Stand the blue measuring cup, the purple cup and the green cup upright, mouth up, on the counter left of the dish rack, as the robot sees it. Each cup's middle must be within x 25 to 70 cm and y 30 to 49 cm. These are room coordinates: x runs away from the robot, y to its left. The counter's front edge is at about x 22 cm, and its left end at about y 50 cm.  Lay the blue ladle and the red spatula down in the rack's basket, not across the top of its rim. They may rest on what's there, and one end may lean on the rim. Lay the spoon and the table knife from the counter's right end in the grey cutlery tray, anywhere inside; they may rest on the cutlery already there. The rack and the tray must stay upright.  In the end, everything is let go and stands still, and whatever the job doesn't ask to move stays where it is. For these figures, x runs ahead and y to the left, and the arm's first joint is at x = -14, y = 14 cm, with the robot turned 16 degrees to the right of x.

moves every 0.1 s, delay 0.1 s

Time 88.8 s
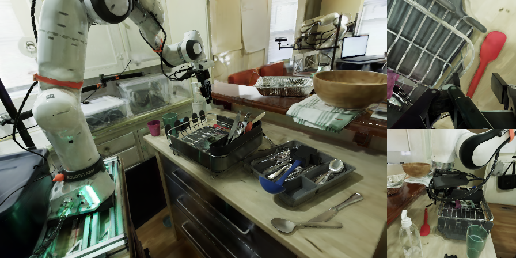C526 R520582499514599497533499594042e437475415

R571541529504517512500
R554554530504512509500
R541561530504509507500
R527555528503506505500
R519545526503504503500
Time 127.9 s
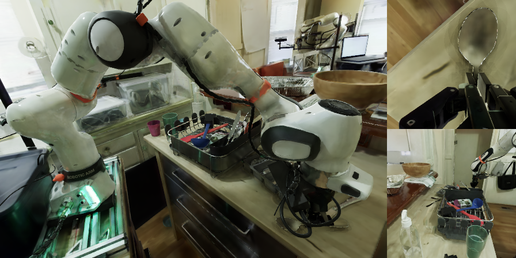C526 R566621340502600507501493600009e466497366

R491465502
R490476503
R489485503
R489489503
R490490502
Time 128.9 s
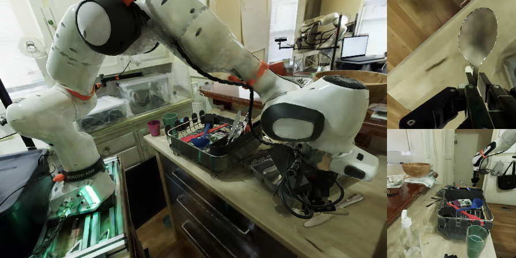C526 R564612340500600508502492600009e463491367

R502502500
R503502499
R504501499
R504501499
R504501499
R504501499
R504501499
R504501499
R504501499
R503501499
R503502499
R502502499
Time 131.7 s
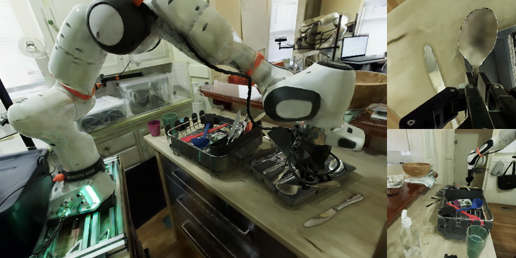C526 R572606365501600510486491599009e464491374

R514492585504480503491
R517497582504480503491
R517503572504481503491
R516506562504483502491
R512516546503487502491
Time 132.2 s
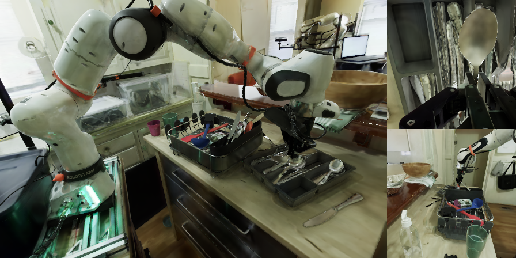C526 R578603395497599512467487594009e467495382

R507525534503490502491
R502529520502493503491
R500530512502494502491
R500525506502496502491
R501519504502496501491
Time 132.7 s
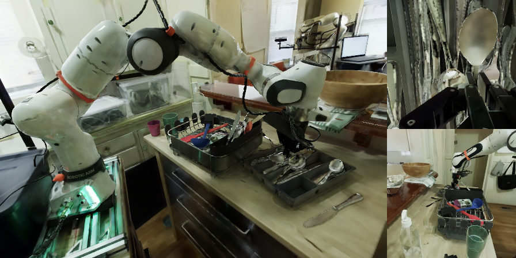C526 R579614406494599513460485591009e471504386

R502510503502497500491
R503504503502497499491
R502501503502497499519
R501500503502497499519
R501500503502497500519
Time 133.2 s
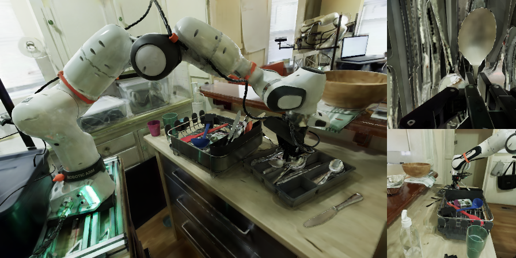C526 R580617406494599513460485591013e472507386

R500500503502497500511
R500501503502497500500
hold
hold
hold
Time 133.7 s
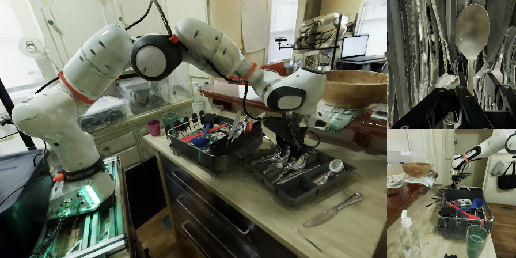C526 R580617406494599515458484589028e472507386

hold
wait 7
R500492499
R501484497
R503471490500501500500
R504460482500501499500
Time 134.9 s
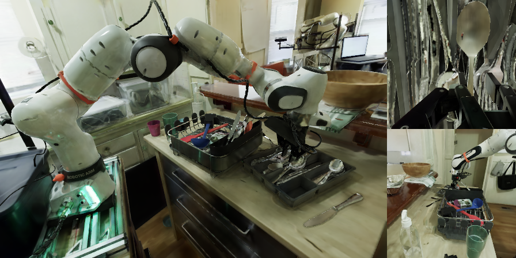C526 R581615406495599515457484589028e472507385

R507460462500502496500
R508465446500502494500
R509474430500502492500
R509483421501503491500
R510492419501503490500
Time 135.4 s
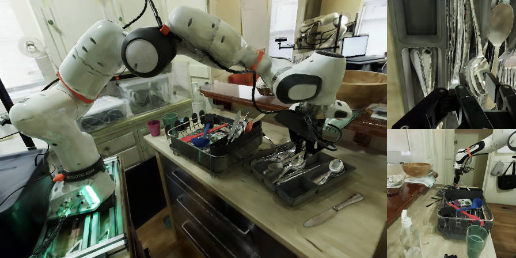C526 R587604390502599515458487590028e471503379

R511499421501503489500
R510508430501502491500
R511516439501502492500
R511523454501501495500
R513528465501501496500
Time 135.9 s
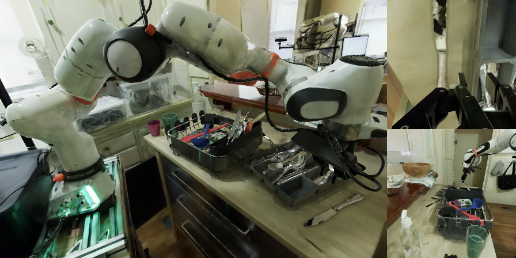C526 R591605359512598515460491591028e470504367

R514524478501500497500
R514519486501500497500
R513510493501500497500
R510503498501500497500
R508499500
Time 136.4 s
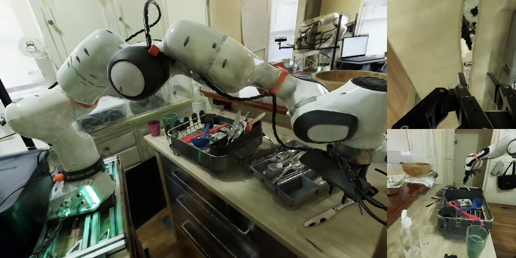C526 R592613351513598515460491591028e472512363

R506498501
R505498502
R504499502
R503500501
R503501500
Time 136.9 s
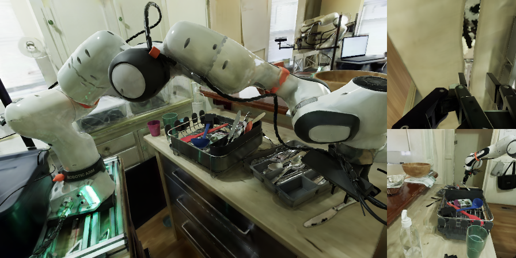C526 R594613351515598516460491591028e472513363

R502501500
hold
hold
hold
hold
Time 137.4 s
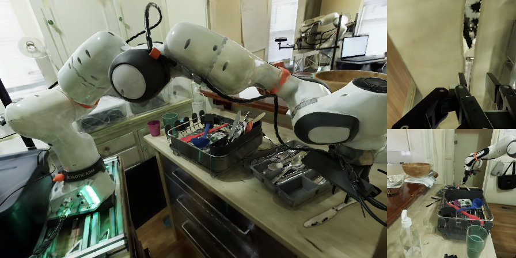C526 R594613351516597517460491591028e472513363

hold
R501509501
R503518502499500500500
R505528503
R507534504498500499500
R507532503
R507527502
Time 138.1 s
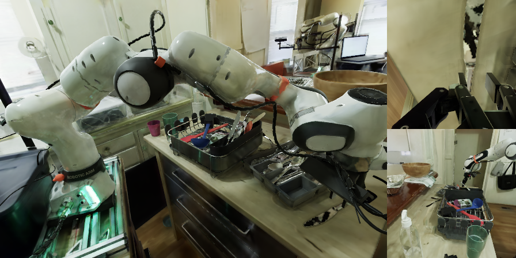C526 R595620353516597516460491591028e473517364

R506519500
R506513498
R505509497
R504509497
R503506498
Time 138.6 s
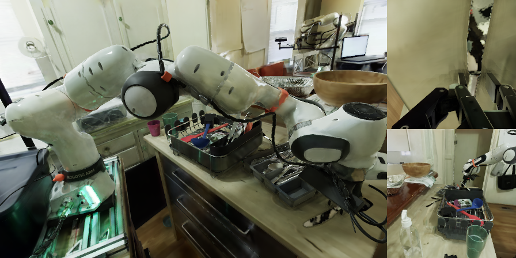C526 R597627354517597516460492591028e475524365

R501506498
R499506498499500501472
R498506498499500501472
R498506498499500502474
R497506500499500502483
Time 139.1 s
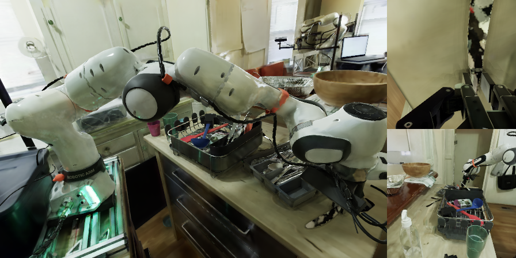C526 R598627353518597515460493591014e475525365

R497506500499500502486
R496506500499500502486
R496506500500500502486
R496506500
R496506500
R496506500
R495506500
R495497500
R495487500
R494471500
R494455500
R493451500
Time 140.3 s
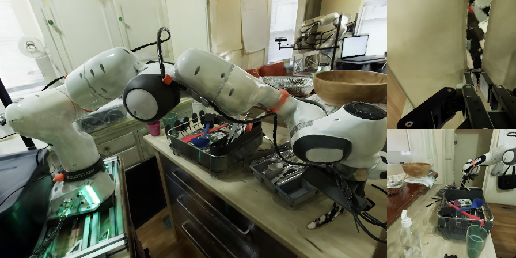C526 R599626353518597515460494591014e475524365

R490452501500500503490
R487466501500501504490
R485479501500501504490
R485488500500501504490
R485492500500501504490
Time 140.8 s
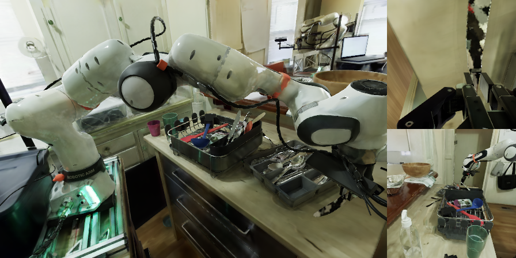C526 R600615353519597515459494591014e474519365

R486492499500501504490
R488490499500501504490
R488490499500501503490
R490492499500501503490
R492496500
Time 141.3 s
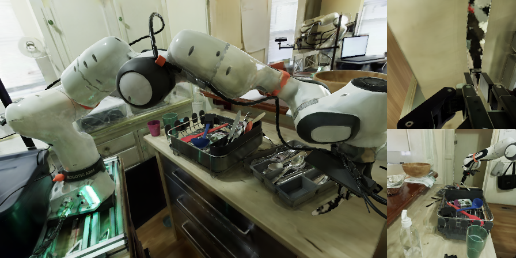C526 R598613353517597515459493591014e473516365

R495500501
R499503502
R501504502
R503503501
R504501501
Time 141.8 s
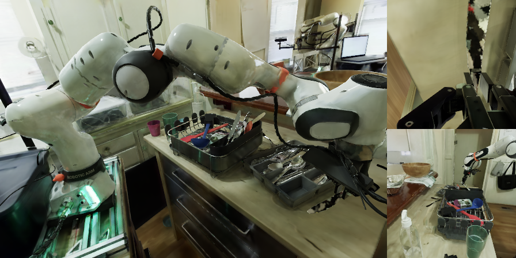C526 R596612353515598515460492591014e473514365

R504501501
R504501501
R504501500
R504501499
R504501499
R504501499
R504501499
R504501499
R503501499
R502501499
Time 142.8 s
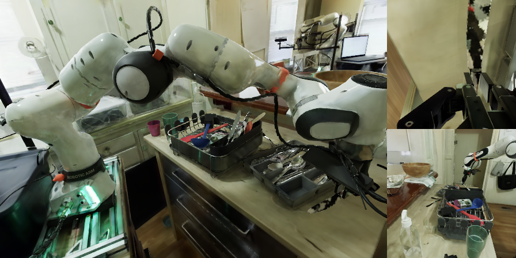C526 R596612353515598515460492591014e473514365

R502501500
hold
hold
hold
R498493505
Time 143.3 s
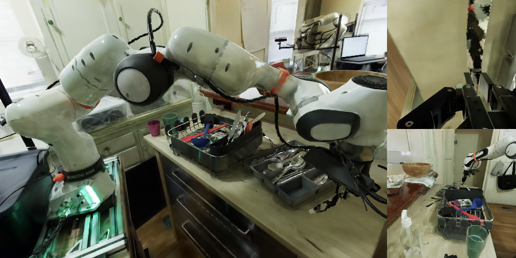C526 R597613353516598515460492591014e473515365

R497487510
R494477525
R490467538
R483467559499500502490
R476470574499500503490
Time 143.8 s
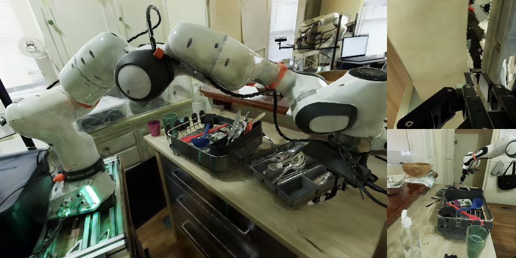C526 R598607362517597516459492591014e472511368

R472480578499501503490
R469489574498501503490
R470504558498501503490
R472516543498501502490
R477528522
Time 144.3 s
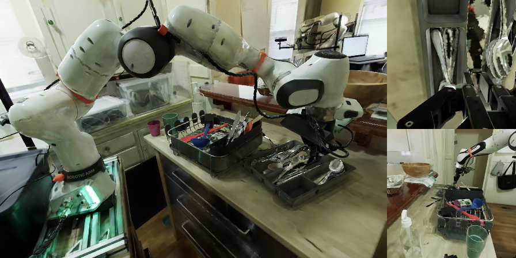C526 R595603389515597516459491591014e471503378

R481535508
R485532498
R489529496
R492523496
R494519496
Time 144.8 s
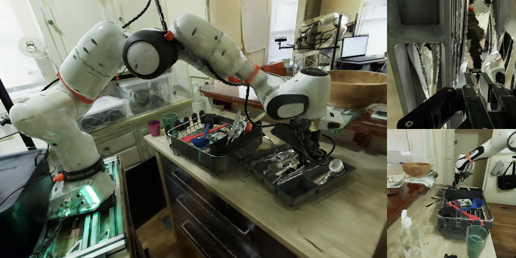C526 R590616395514598516460491591014e471505380

R495511496
R495505496
R496501497499500500514
R496500497499500500512
R496500497499500500512
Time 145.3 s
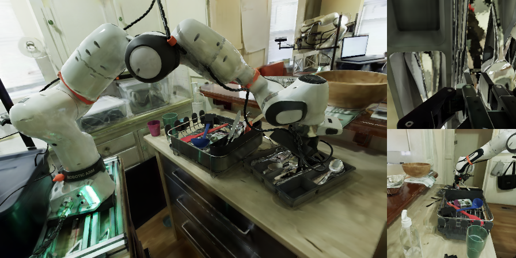C526 R590619395514598516460491591017e472506380

R496500497499500501505
R495500497
R495500497
R495500497
R495500498
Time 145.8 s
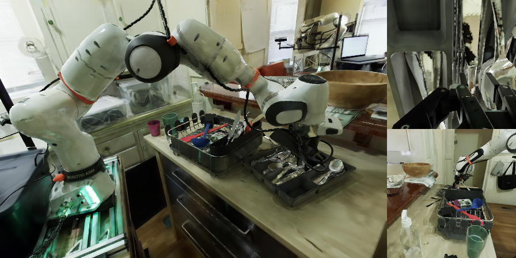C526 R590619394515598516460491591026e472506380

R496499499
R496498500
R497498500
R498498500
R498498500
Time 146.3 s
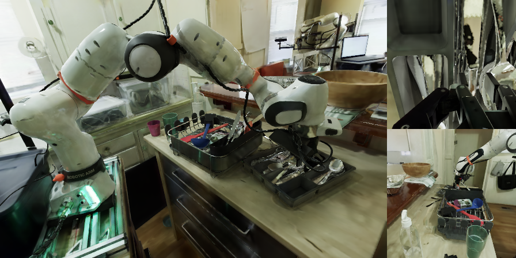C526 R589619394514598515460492591026e472506380

hold
hold
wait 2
R500491501
R500482501
R498464498500500500508
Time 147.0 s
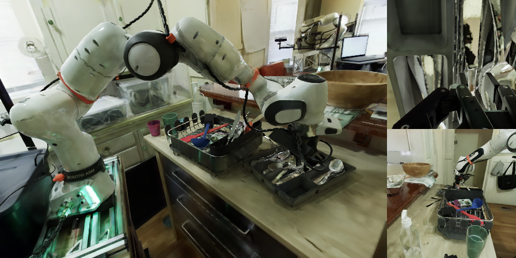C526 R589617394514598515460492591026e471503380

R495448495500501500508
R489436486501501500533
R482430478501501501526
R478437475501501501540
R477445476501500501533
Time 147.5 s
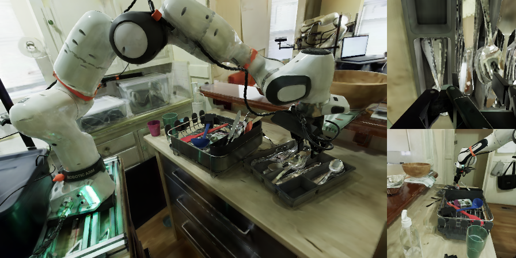C526 R588596388515598514461493592053e466493379

R481462484501499501531
R485475491502498501523
R491489497502498501515
R495497501502497500506
R498501502502497500500
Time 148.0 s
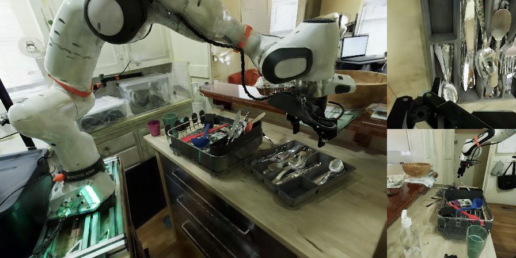C526 R583584383514598513462493592084e459484377

R500502503502497500500
R501501503502497499500
R502500503502497499500
R502500502
R502499501
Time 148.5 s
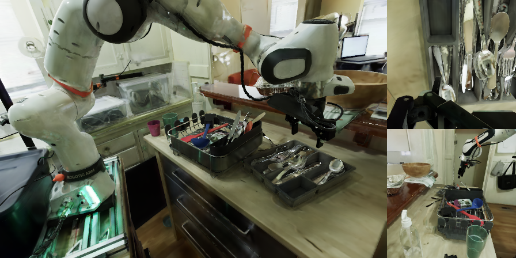C526 R582585383514598514461493592083e459484377

R502500501
R502500501
R502500502
R502500501
R502500501
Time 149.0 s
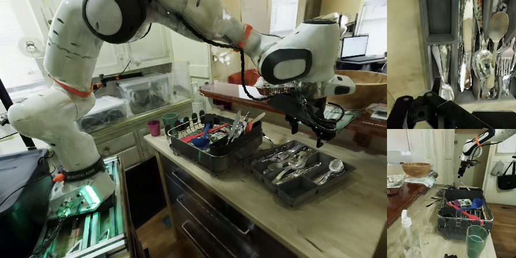C526 R582585384514598515460492591083e459484377

R502500500
R502500500
R502500499
R502500499
R502500500
R502500500
R502500500
R502500500
R502501500
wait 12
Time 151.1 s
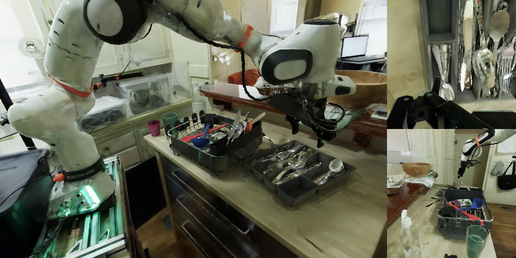C526 R583585384514598515460492591083e459484377

hold
